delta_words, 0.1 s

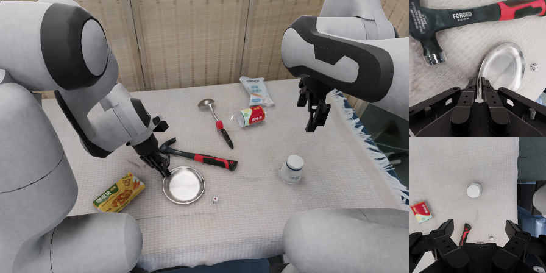R 262 524 527, -1 100 0, 2 0 -100, 85. L -127 803 542, 41 88 -24, 76 -47 -44, 7. Camera 835, 1 75 66, 100 -1 0

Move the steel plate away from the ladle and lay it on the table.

L left 1 up 2 near 2 tipaway 0 open 14
